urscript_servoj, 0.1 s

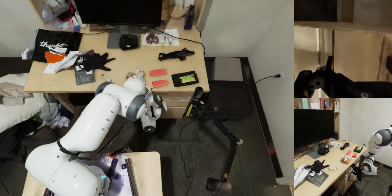R joints -32 81 -4 -89 142 123 -77, 579 -296 -171, 89 1 -46, 46 0 89, 88. Camera -67 -272 1080, 45 -2 -89, -4 -100 0
servoj([-0.5517, 1.4060, -0.0779, -1.5538, 2.4826, 2.1471, -1.3510])
rq_move(0)

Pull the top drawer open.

servoj([-0.5439, 1.4290, -0.0738, -1.5034, 2.4958, 2.1943, -1.3371])
rq_move(1)
